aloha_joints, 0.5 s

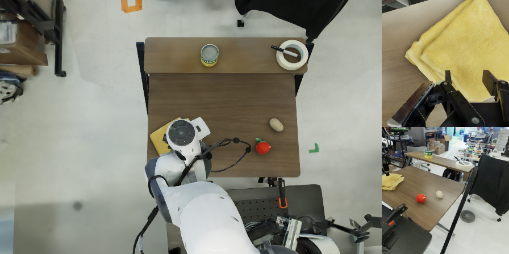R joints 37 36 -10 -121 15 157 29, 514 250 84, 0 2 -100, 25 97 2, 52. Camera 419 225 1095, 16 -1 -99, -2 -100 0
[0.649, 0.634, -0.181, -2.107, 0.261, 2.739, 0.513, 0.58]

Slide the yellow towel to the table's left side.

[0.709, 0.658, -0.216, -2.069, 0.258, 2.711, 0.625, 0.58]
